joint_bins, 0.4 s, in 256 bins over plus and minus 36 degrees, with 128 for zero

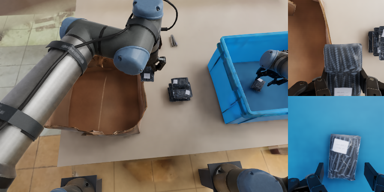R joints -111 -113 -105 -52 90 18, 482 -677 60, -2 0 -100, -64 -77 1, 65. L joints -113 -100 -90 -78 89 -20, 465 1 270, 2 -3 -100, -7 -100 3, 47. Camera 119 55 835, 39 -5 -92, -9 -100 2

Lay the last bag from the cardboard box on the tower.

128 128 128 128 128 128 189 90 75 145 168 129 78 19
